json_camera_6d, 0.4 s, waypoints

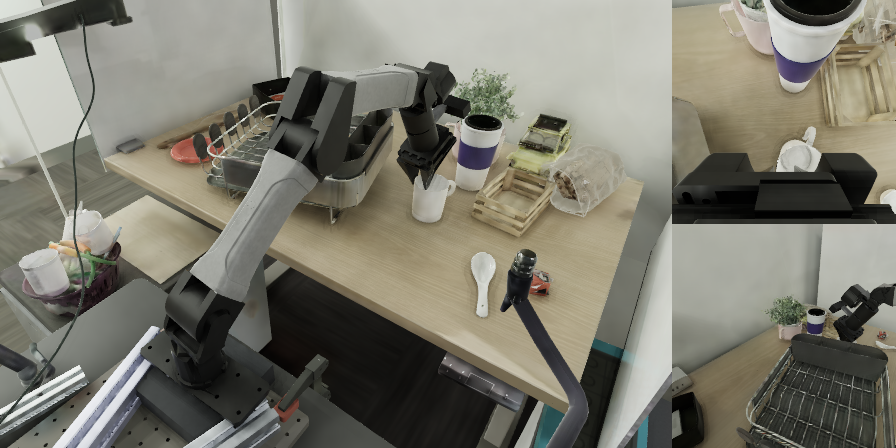R 178 -88 940, 34 48 81, 71 43 -55, 30. Camera 784, 1 -79 -61
{"arm": {"position": [0.178, -0.088, 0.940], "rotation": [0.615, -0.764, 0.197, 0.713, 0.432, -0.553], "gripper": 0.030}}

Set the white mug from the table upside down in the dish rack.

{"arm": {"position": [0.178, -0.093, 0.944], "rotation": [0.598, -0.779, 0.190, 0.723, 0.421, -0.548], "gripper": 0.000}}
